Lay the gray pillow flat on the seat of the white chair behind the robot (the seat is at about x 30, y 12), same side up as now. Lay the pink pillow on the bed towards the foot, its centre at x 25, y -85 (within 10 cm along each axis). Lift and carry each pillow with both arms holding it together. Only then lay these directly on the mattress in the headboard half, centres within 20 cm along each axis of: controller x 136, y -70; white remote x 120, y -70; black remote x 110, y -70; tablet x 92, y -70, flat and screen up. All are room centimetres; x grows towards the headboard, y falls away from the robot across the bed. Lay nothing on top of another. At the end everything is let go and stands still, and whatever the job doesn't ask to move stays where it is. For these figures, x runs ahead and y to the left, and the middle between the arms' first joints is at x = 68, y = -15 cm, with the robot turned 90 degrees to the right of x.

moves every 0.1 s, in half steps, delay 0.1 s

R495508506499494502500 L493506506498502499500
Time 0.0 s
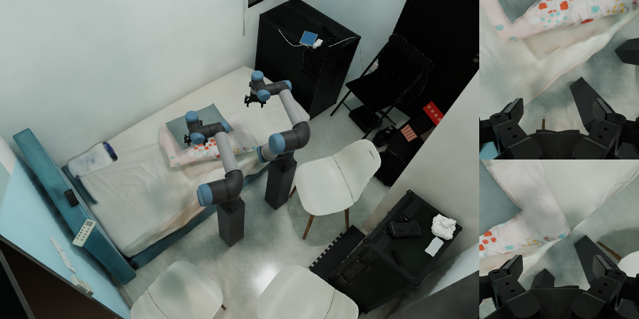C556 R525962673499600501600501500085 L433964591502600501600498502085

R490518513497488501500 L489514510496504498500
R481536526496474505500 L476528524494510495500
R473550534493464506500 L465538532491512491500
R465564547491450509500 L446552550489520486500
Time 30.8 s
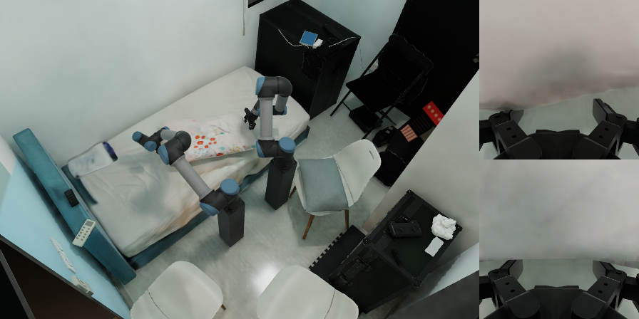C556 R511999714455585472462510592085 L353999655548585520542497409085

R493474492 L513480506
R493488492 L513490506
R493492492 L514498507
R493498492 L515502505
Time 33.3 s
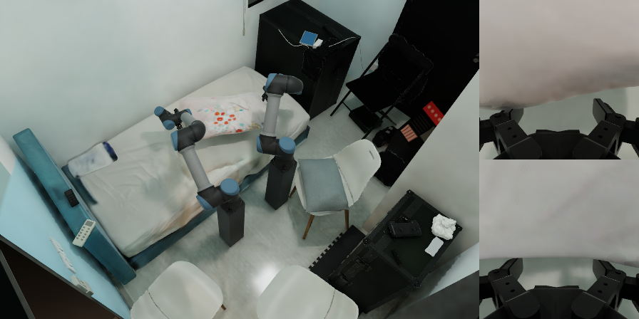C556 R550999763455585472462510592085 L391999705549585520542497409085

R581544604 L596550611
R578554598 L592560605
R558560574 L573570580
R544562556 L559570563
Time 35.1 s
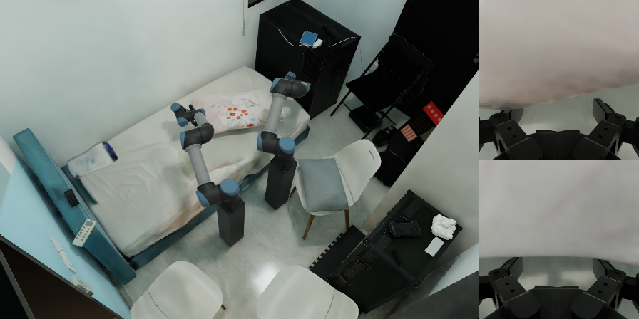C556 R571999790455585472462510592085 L412999732549585520542497409085

R497502496 L509510500
R497502496 L509510500
R497502496 L507508499
R496502498 L507508499
L508508497
L507508499
L507506499
L506504501
L504504500
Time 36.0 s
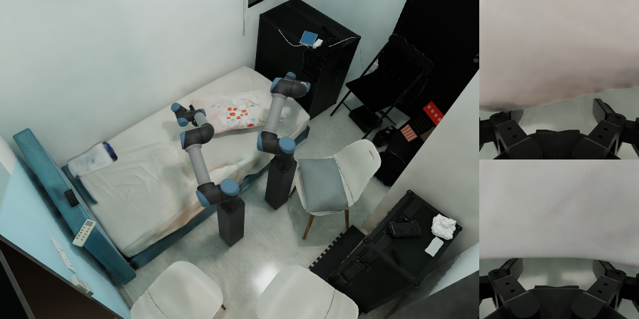C556 R571999790455584471462511592085 L413999732549585519542497409085

L504502500
L504502500
R503500499 L491500496
R508500502 L477496493
R518496504 L457472489
R529494509 L443450484
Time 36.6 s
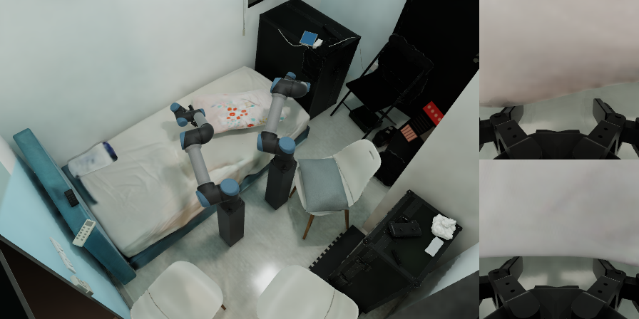C556 R571999790454584471462511592085 L411999731549585519541496409085

R540482510 L438408471496494498500
R543474511 L441380461490488498500
R539452512 L437376431478474496500
R533436513 L429392407469464495500
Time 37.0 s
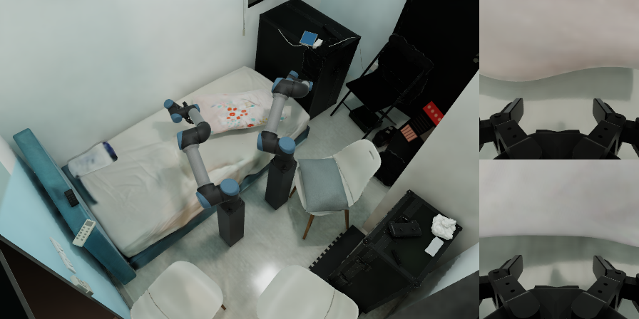C556 R576999791454584470461511592085 L401999726550585518545492411085

R527416517502504496500 L426410384465456495500
R526410521504508495500 L427416377465456495500
R524404529505514494500 L432426371464454496500
R524406533508516493500 L431428368464454496500
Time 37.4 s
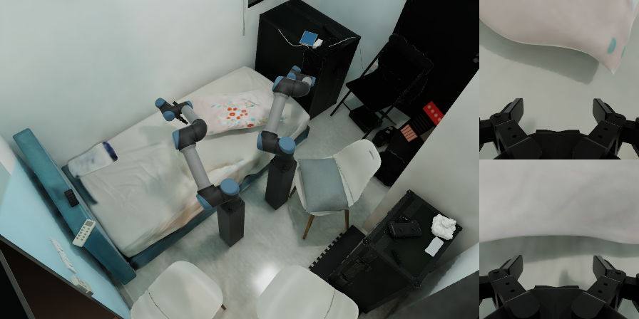C556 R580999793455585472464511593085 L389999706549586512566472430085

R525410541510522489500 L437428366466454497500
R527412546510524487500 L438428365468454498500
R528414548510528487500 L443430363470454499500
R528416548511528490500 L443430363469452501500
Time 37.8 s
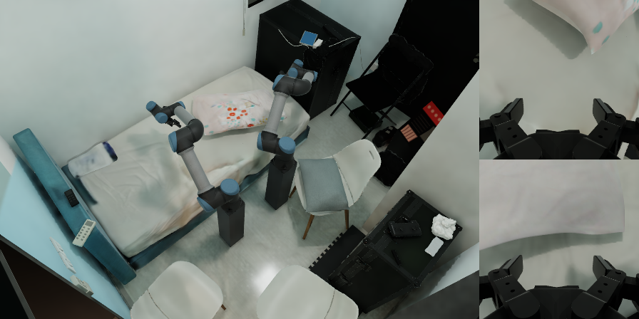C556 R583999800457588482477509597085 L379999682549587507581458459085

R528416548513530491500 L446430362471452502500
R528418548513530491500 L446428362471452502500
R526418548513530491460 L448430361472452502500
R527418546513530491460 L448430361473450505500
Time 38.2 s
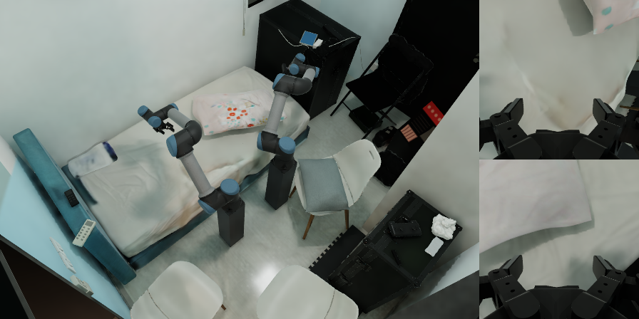C556 R587999808460592496496503600085 L369999658547588505588454494085

R527414546513532491460 L451430360475450506500
R528414544515532492460 L452430358477450507500
R528414544515532492460 L453430359478448510500
R527414541516530494460 L454432357478448510500
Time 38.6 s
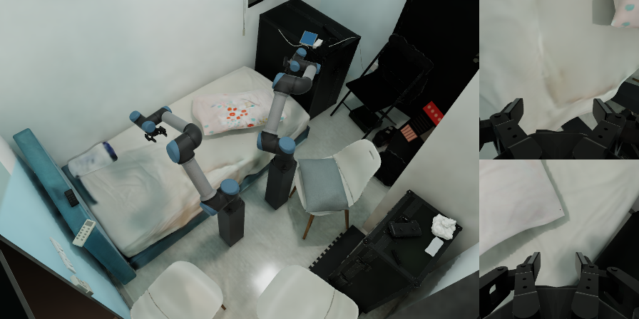C556 R590999816465593510515495599037 L361999634542591505586458529085

R527414541516532494470 L456434358479446512500
R526414543516532494485 L456436358480446510500
R526414543516532494500 L456436358481446513500
R524416542517530497500 L457436356481446513500
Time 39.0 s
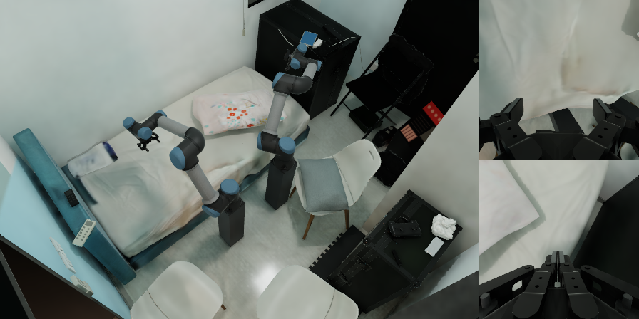C556 R594999823472593524534486593001 L353996609534594506573470561085

R524416542519530498500 L460436355482446516500
R525416545519532498500 L460436355482444516500
R526416548519532498499 L460438355483444517500
R524416547520532500499 L461438356483442517500
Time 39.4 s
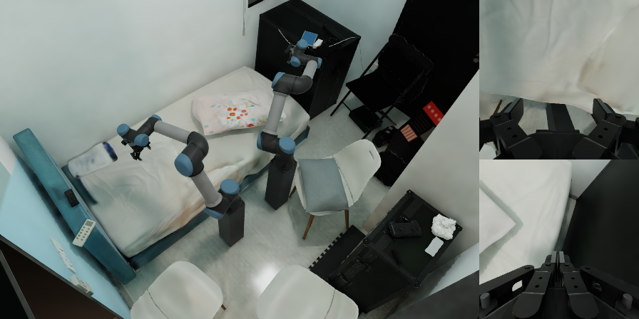C556 R598997831479590538551477583001 L345985584523597505550484585085

R524416547520532500499 L463438357485444517500
R525418545522532501499 L463438357485444517500
R527418546521532503499 L464438355484444519500
R531424543522532504499 L464436355484442519500
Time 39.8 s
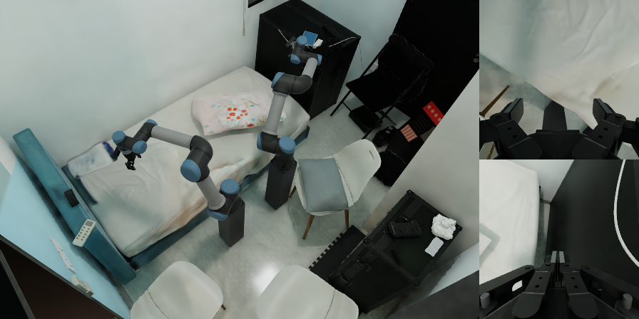C556 R602984840487584552567468568001 L338974559511599502518496598085

R533426542522532506499 L464432355486442520500
R537430539522532506499 L464432355486442520500
R540434537520532509499 L467432354486442520500
R546436533522532510499 L467432354486444520500
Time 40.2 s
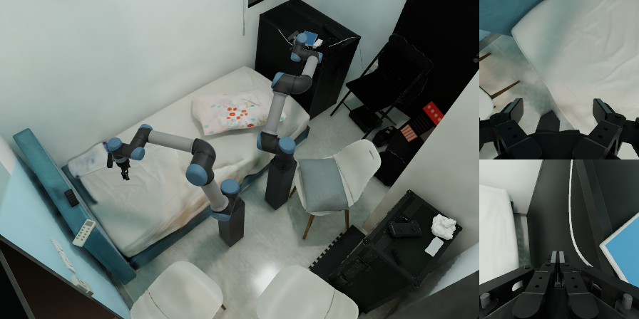C556 R607971847496577564580464548001 L332963533500600495481505598085

R553440529522532510499 L469434353489444519500
R555442528522532510499 L469434353489444519500
R563452532521532512499 L470438351489444519500
R567460536520532514499 L468442350488444516500
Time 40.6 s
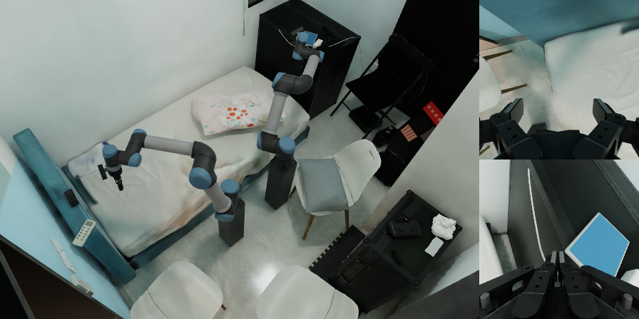C556 R615961853504567574590465527001 L326951508491599486447507585085

R567482545518528513499 L467446350488444516500
R564498552517524510499 L465448349489446515500
R551518551512516508499 L460452349489448515500
R541526546509512504499 L456456349490450513500
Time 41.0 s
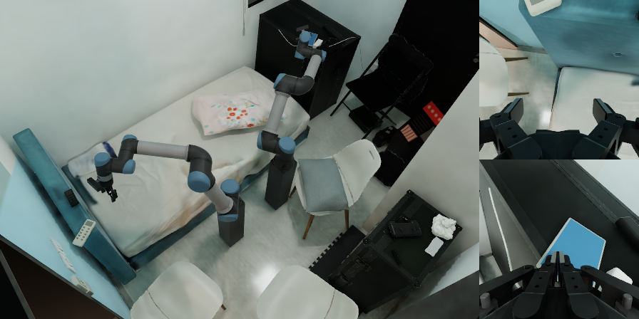C556 R625959861512560579595470508001 L319940481488596475421505561085

R527528537504508502499 L445466353490454513500
R521528530504506502499 L438474358490460511500
R514522522 L434492381494470508500
R510518516 L436504401495478506500
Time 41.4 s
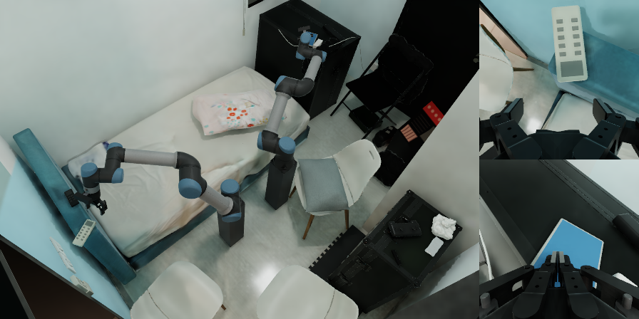C556 R629964868514558580596472503001 L309934456488594467407501537085

R510512511 L450514432496488503500
R507510508 L461516451497494501500
R506506505 L478514472
R506504505 L483512479
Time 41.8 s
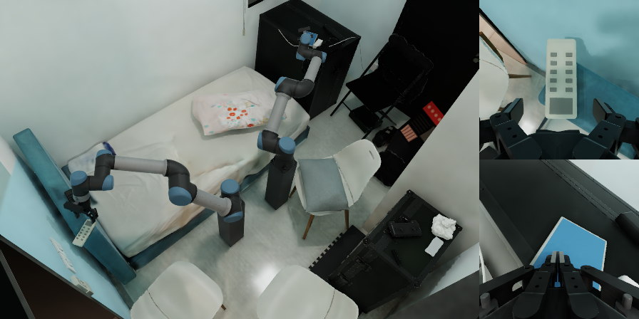C556 R629967870514557581596472503001 L299935446488593464405499530085

R505502503 L495506487
R505500503 L499506488
R504498500 L502504490
R504494500 L502502492
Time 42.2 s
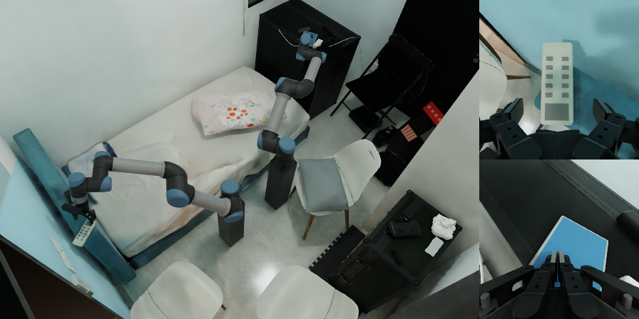C556 R630968871514558581596472503001 L298936444488593464405499530085

R504496497 L503502493
R505494498 L503504493
R503494499 L503502495
R503492499 L502498496
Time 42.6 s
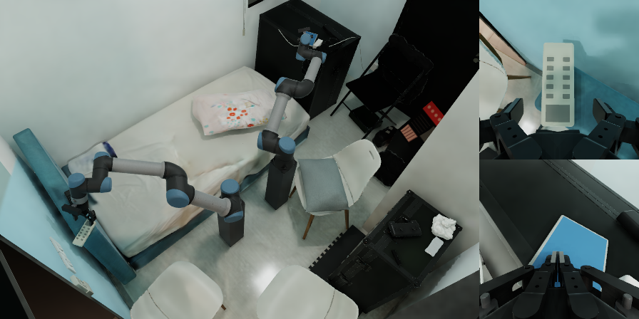C556 R630968871514557581596472503001 L298937444488593464405500530085

hold
hold
R502496501
R502496501
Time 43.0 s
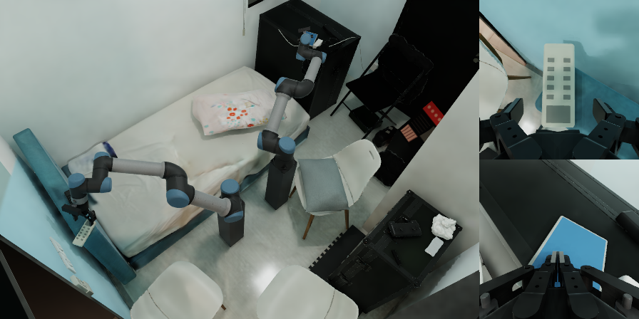C556 R630968871514557581596472503001 L298937443489593464405500530085

hold
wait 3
R500504500
R500506500
R500504500
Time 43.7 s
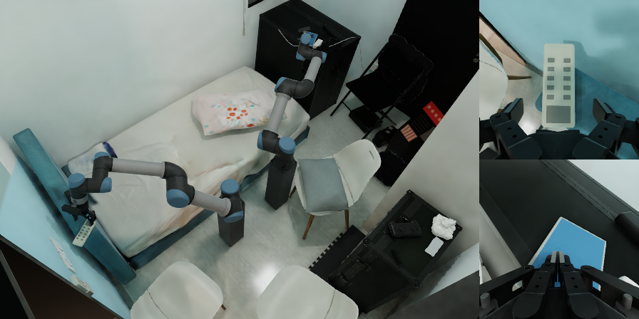C556 R630968871514557581596472503001 L298937443489593464405500530085

R500504500
R500506500
R500506500
R500506500
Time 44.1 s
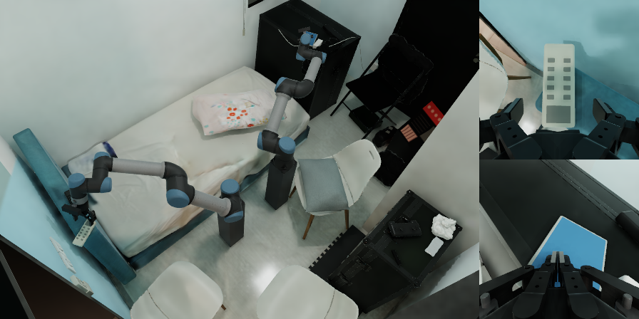C556 R630968871514557581596472503001 L298937443488593464405500530085

R499506502
R499506502
R499508502
R500510500
